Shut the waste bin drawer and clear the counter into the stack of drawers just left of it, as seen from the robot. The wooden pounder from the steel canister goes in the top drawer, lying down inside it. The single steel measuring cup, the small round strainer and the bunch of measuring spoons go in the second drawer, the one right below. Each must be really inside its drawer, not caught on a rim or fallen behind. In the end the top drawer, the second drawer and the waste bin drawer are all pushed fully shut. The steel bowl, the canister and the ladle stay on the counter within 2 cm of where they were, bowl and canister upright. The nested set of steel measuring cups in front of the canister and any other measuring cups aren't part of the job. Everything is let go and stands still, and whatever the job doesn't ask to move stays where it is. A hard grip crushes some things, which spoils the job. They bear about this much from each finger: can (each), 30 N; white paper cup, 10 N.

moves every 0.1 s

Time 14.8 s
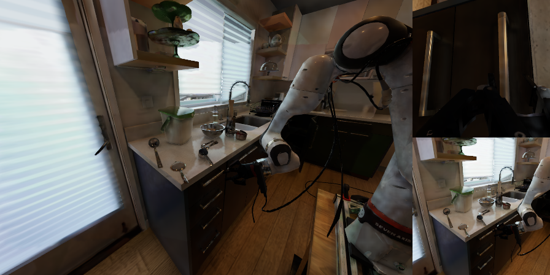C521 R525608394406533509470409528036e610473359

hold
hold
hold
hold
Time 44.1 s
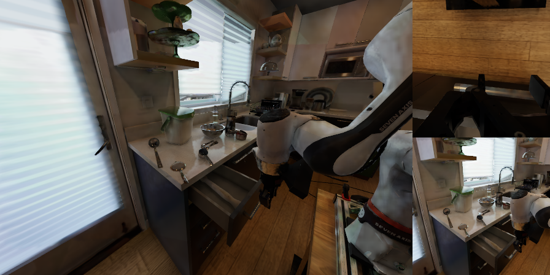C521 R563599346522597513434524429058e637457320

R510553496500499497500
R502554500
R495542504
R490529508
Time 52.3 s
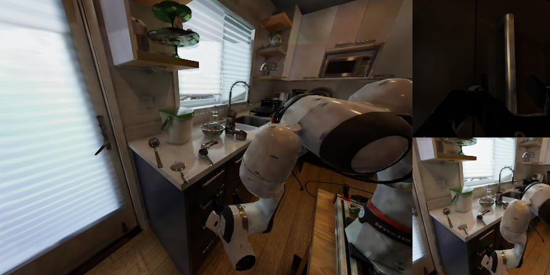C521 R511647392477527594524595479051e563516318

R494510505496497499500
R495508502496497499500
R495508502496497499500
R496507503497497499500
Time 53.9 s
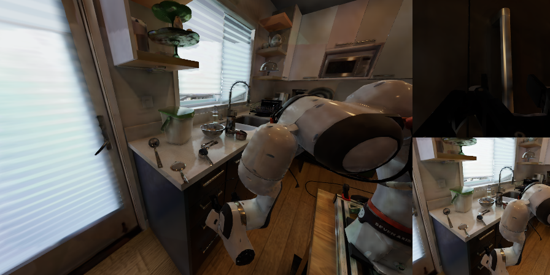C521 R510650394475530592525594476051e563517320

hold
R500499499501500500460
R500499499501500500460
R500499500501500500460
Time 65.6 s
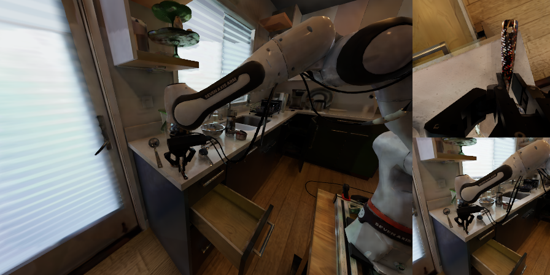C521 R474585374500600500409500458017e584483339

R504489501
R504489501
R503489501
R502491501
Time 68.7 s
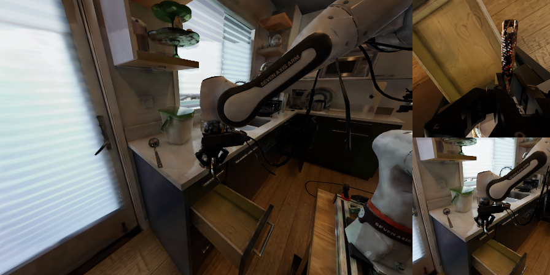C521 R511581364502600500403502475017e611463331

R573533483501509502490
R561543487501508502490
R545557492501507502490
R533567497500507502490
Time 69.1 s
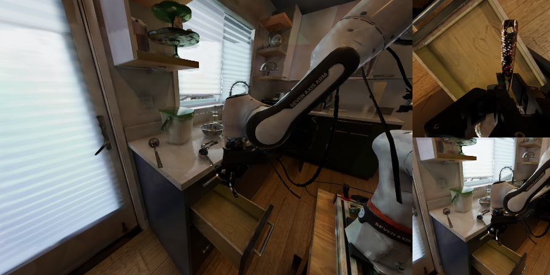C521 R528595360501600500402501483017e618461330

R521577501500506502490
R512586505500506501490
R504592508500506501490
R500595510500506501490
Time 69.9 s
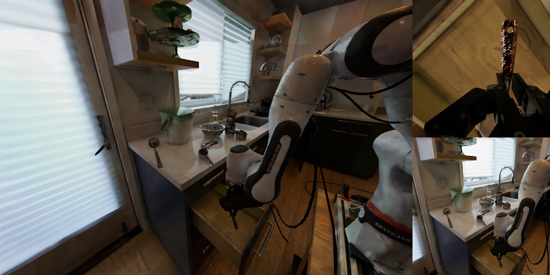C521 R532642365501600502400501491017e587481340

R463563527
R467560523
R476553514
R482547508
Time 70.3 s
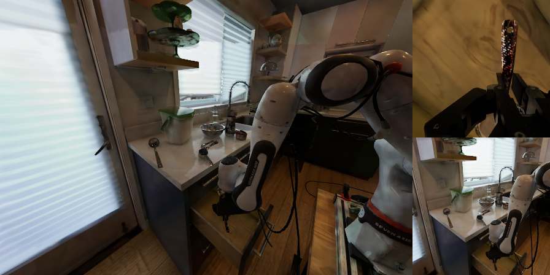C521 R526656370501600502400501492017e577494345

R487537504
R489530503
R490519502
R491510502
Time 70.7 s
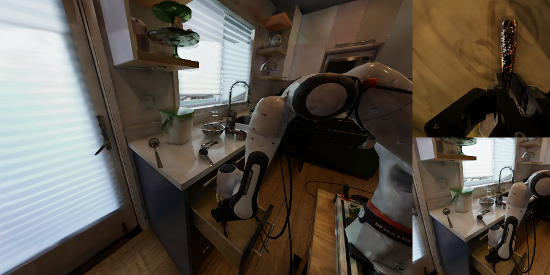C521 R525666371501600502400502492017e573503347

R492504502
R493501502
R494500502
R495501501
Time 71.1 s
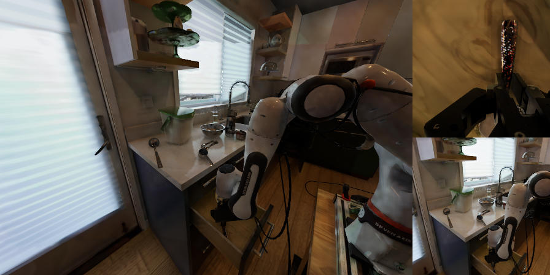C521 R524667371501600502400501492017e572504347

R496501501
R497501501
R498501500
hold
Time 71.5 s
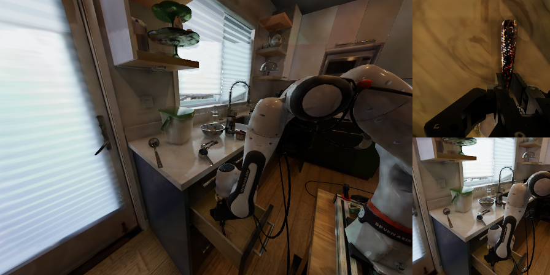C521 R523667372499600500400499491017e573504349

hold
hold
hold
hold
hold
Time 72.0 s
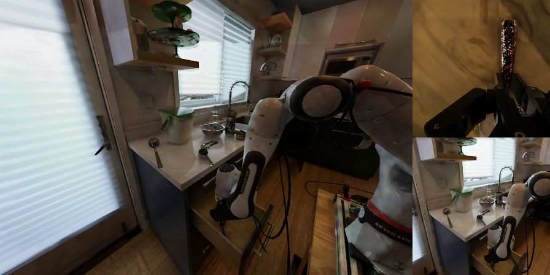C521 R523667371499600500400499491017e573504349

R501500501500500499515
R501500501500500499515
R501485500500500499515
R501471500500500499507
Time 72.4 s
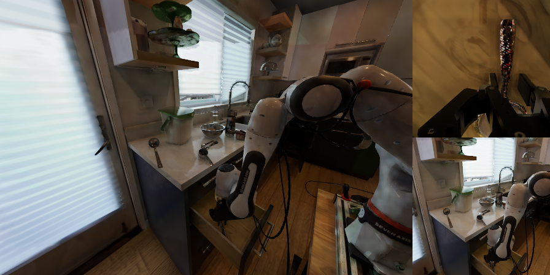C521 R523667371499600500400499491032e573504349

R502446500
R505423499
R511405499500497497500
R516396499500495497500
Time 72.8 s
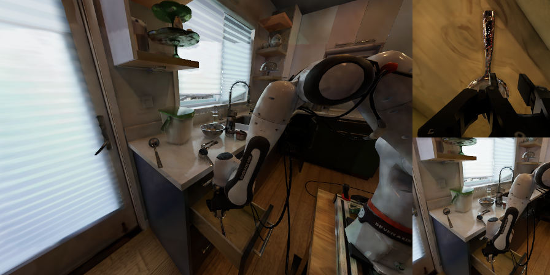C521 R518649374497600501401497490032e580492346

R519393501499492497500
R522395503499489496500
R523398505500487496500
R523400508500486497500
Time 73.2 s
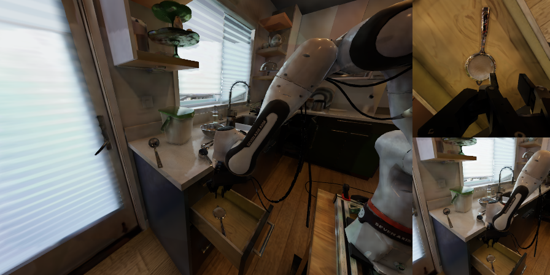C521 R517620376497600500402497480032e595475340

R520406512500486497500
R518410516500486497500
R511419523501486496500
R502425529501486496500
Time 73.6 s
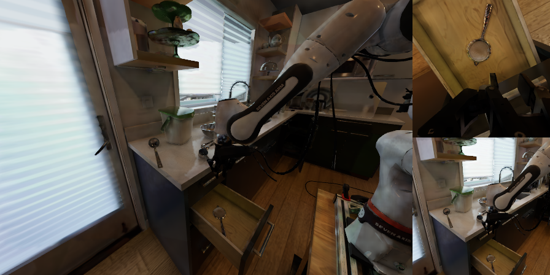C521 R518594380497600499406496467032e609465336

R491435537502487496500
R483442544502487496500
R475452552502488496500
R468460558501488495500
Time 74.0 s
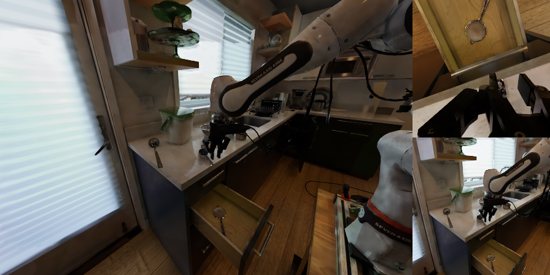C521 R511576391496600499411496455032e611465338

R461471563501489495500
R456480565501490495500
R460489557500492495500
R466494547500494495500
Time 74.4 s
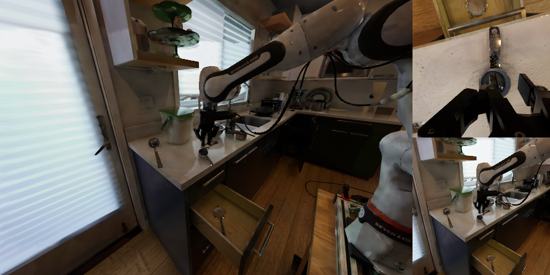C521 R500568407497600500416497447032e601471344

R479498531500496496500
R489499518500498496500
R497499509499499497500
R502497505499500497500
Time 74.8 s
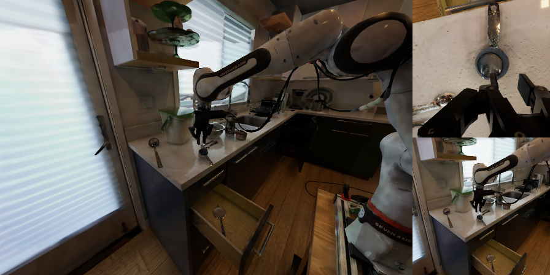C521 R494568412498600500417498444032e596477348

R504496504499501497500
R505497503499501497500
R505498504
R503500503
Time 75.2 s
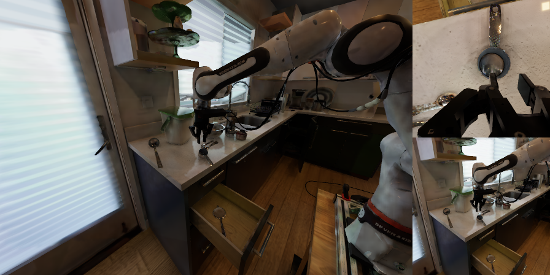C521 R495567412499600499417499444032e595477349

R502501502
hold
hold
hold
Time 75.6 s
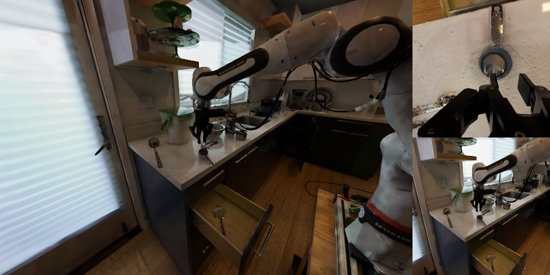C521 R495568413500600499417499444032e595478349

hold
hold
R503513500501501500540
R504526501501502500540
R505539501501502500540
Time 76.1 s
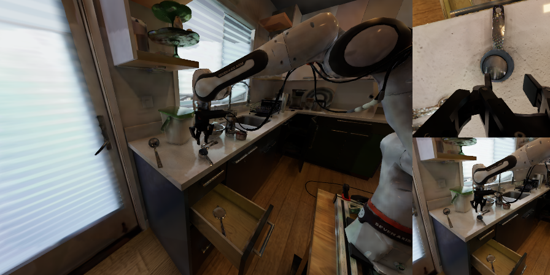C521 R496571413501600498417500445049e594478349

R503547501502502501540
R501545500502502501530
R501540500502501502521
R500532499502501502512
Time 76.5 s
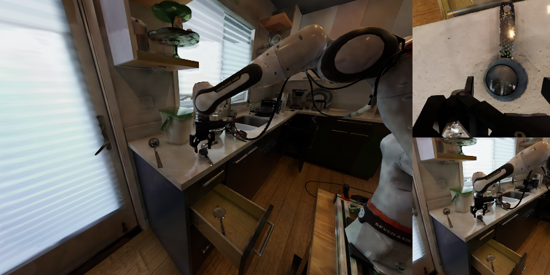C521 R497582413502600498417501445082e592481351

R500526499502501502500
R499517499502501502500
R499509499502501503500
R499504499502501503500
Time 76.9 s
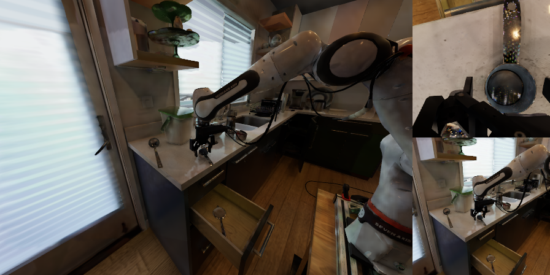C521 R497588414502600499417501445084e590483352

R499502498501501503500
R500502498
R500502498
R501501497
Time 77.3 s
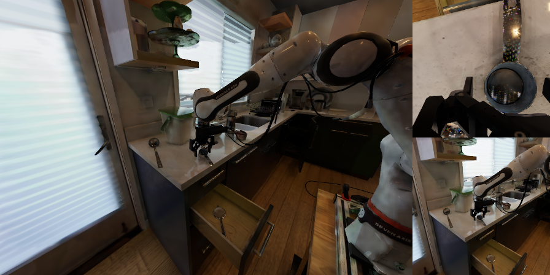C521 R496589414501600500416501445084e590483351

R502500496
R502498496
R501496496
R500496497
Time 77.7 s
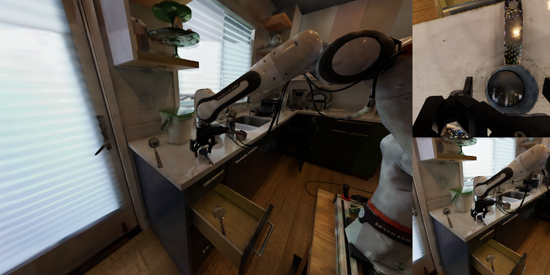C521 R497589414500600500416500445084e591482351

R499498497
hold
hold
hold
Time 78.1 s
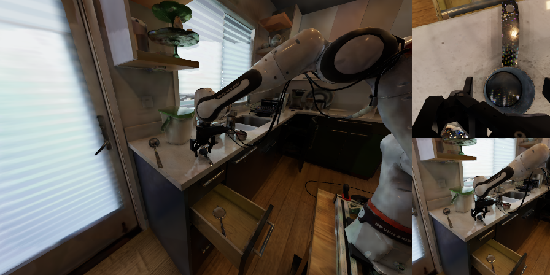C521 R497588413500600499416500446084e592481351

hold
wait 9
R499501501500500500460
R499500501500500500460
R499500501500500500460
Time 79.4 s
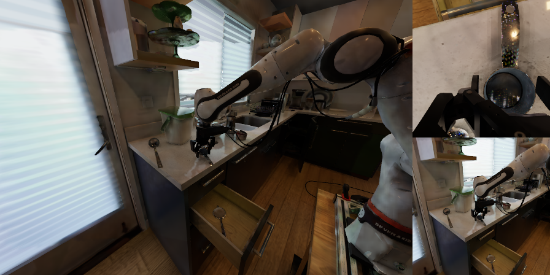C521 R497589413500600499416500446066e592481351

R499499501501500500460
R499499501501500500460
R499499501501500500460
R501487500501500500460
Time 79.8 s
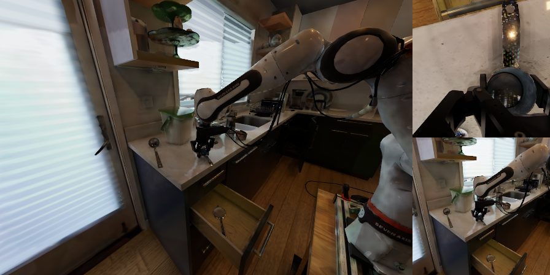C521 R497589413500600499416500446054e592481351

R503476499501500500460
R505468497
R509463495
R511470494
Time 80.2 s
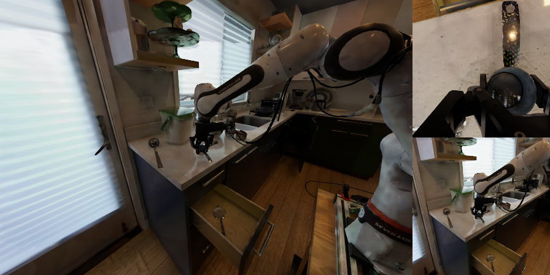C521 R495582413497600501416498446054e593480350

R512479494499500497490
R512489495499500497490
R511494496499500497490
R510496497499500497490
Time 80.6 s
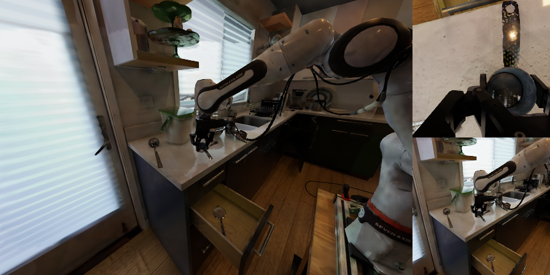C521 R496579413497600500416498446054e594478349

R510496497499500497490
R509495498
R507495499
R505496500
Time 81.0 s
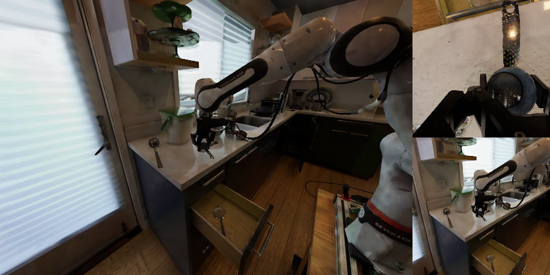C521 R497579412499600499416499446054e595478349

R503498500
R502501500
R501502500
R501502500
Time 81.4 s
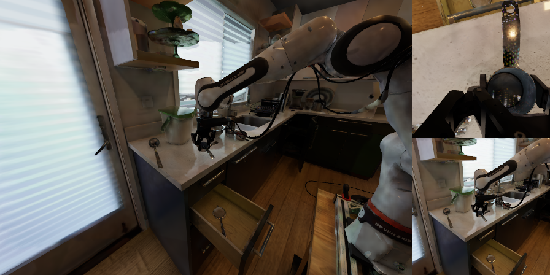C521 R498578412500600499416499446054e595477349

R501502500
hold
hold
hold
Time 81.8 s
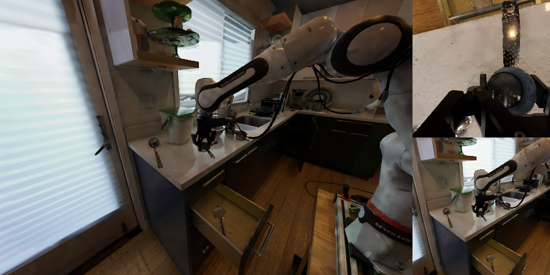C521 R498578412500600499416500446054e595477348

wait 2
R505490495501502500490
R512481490501503500490
R528480481500510500490
R543482473500517500490
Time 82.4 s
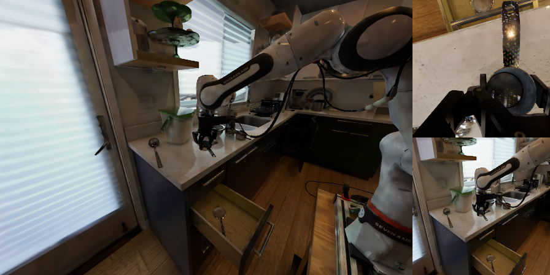C521 R502575409501600500413501451054e599474346

R562490464500526500490
R574496458500532501490
R579504455501535502490
R581508454501537503490
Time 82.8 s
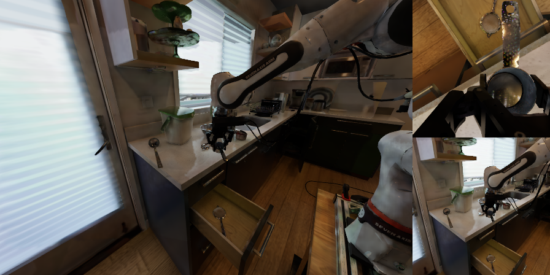C521 R521574399502600499402502481054e613464338

R574517457501535503490
R566524461501533503490
R553536470501529503490
R542546477502527503490
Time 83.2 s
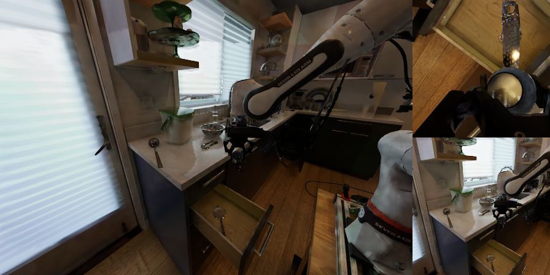C521 R539581389502600499401502511054e626459332

R528559487502523503490
R518569494502520502490
R508579501501518502490
R501587507501517501490
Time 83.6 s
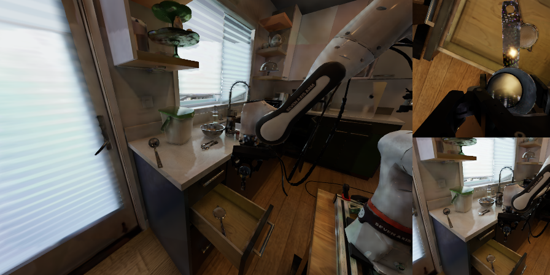C521 R548599384500600500405500532054e624459333

R497594510500516501490
R494597512500516501490
R489594515500514501490
R482590518500512501490
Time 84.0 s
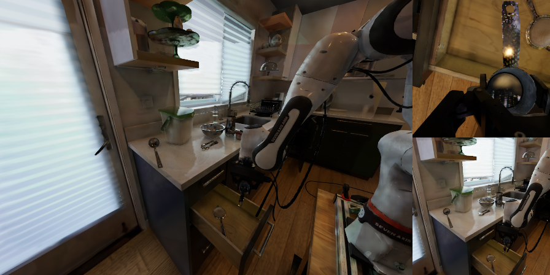C521 R551624384500600501411500545054e606468342

R471582525499508501490
R463576531499506501490
R463569530499504502490
R467564527499503502490
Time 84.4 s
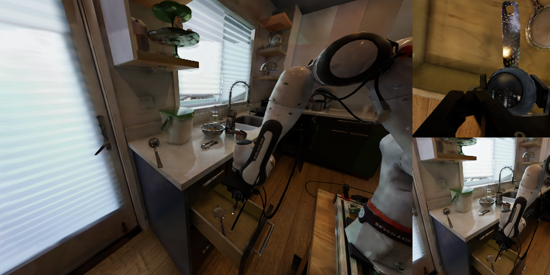C521 R546644389501600501413501550054e590483351

R475557518499502502490
R481551512
R484543508499501503490
R486536506499501503490
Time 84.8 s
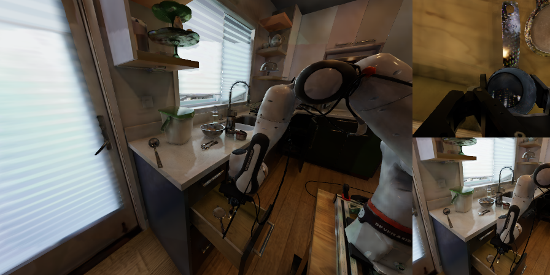C521 R543658392502600501414501551054e582495356

R488525506499501503490
R489517506499501503490
R489511505499501503490
R490508505498501503490
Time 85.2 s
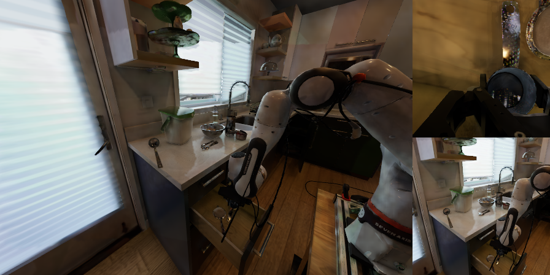C521 R542662393502600502414501551054e580499358

R491507504498501503490
R491507504498501503490
R493507504
R496506503
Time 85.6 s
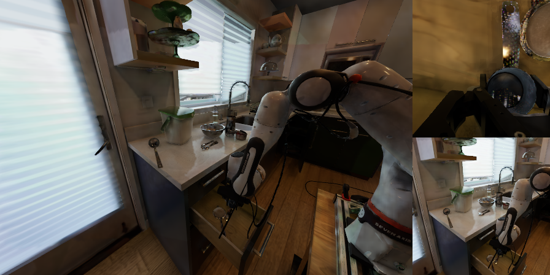C521 R540663394500600500415500552054e581500359

R498505501
R499502500
hold
R500498499
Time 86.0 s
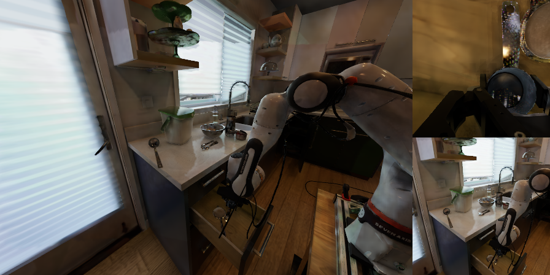C521 R540664394499600500415499552054e581501360

R500498499
R501498499
R501498499
R501498499
R501498499
R501498499
R501498499
R501498499
R501498499
R501498499
R501498500
R501498500
R502498500
R502499500
R502499500
R502499500
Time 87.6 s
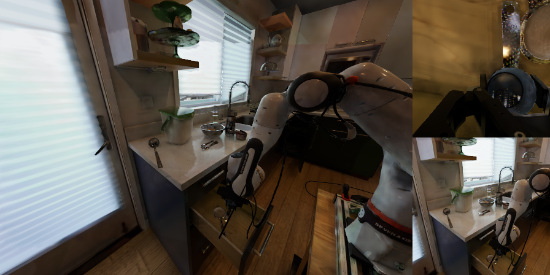C521 R539664394499600500414499552054e581501360

hold
hold
hold
hold
R500500500500500499515
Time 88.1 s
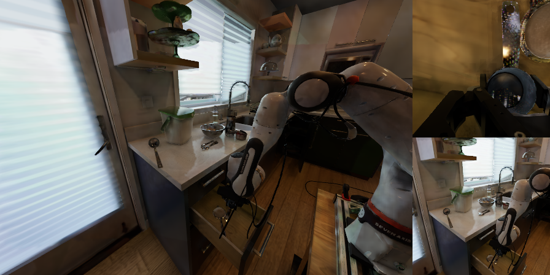C521 R540664394499600500414499552054e581500360

R500500500500500499515
R501486498500500500515
R503472496500500500509
R506449494500499500500
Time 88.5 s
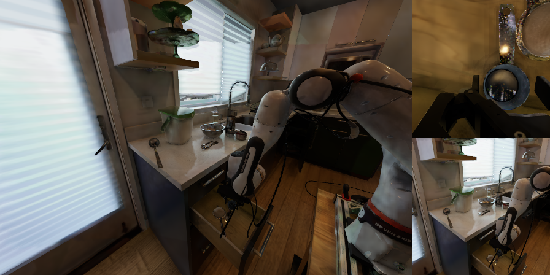C521 R540662394499600501414499551069e581499359

R509431492499497499500
R511424491499489498500
R513423492498481498500
R516431495499471498500
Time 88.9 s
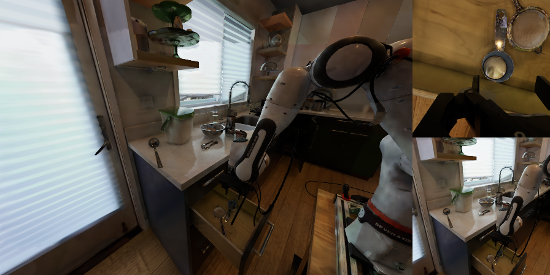C521 R539643393498600501411498545069e589484352

R518440500499464498500
R519447503499459498500
R518451506499457498500
R516452507499457498500
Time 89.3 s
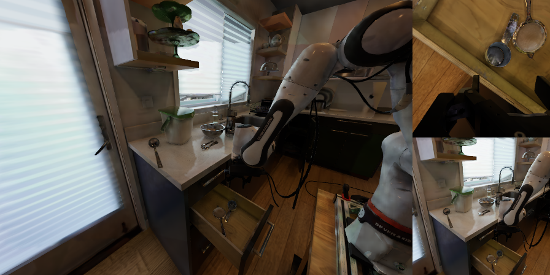C521 R543625394499600500400499505069e602472347

R514451508500456499500
R513450508500456499500
R513450508501456499500
R513450508501456498500
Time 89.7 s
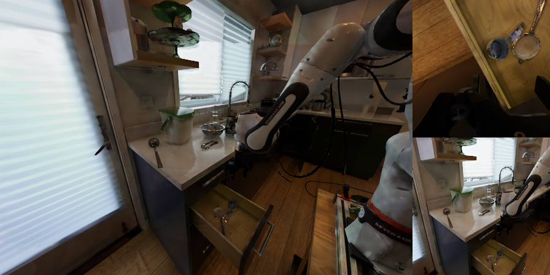C521 R545611396498600499407498463069e613465343

R513450508501456498500
R513450509501456498500
R513450511501456499500
R510452515501456499500
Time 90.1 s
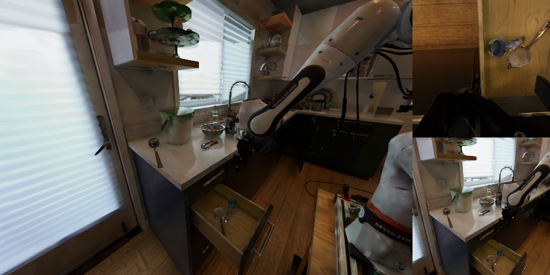C521 R548597397498600499432498427069e622461337

R506453518501456499500
R497457525501457499500
R489460531501457499500
R480466541501458498500
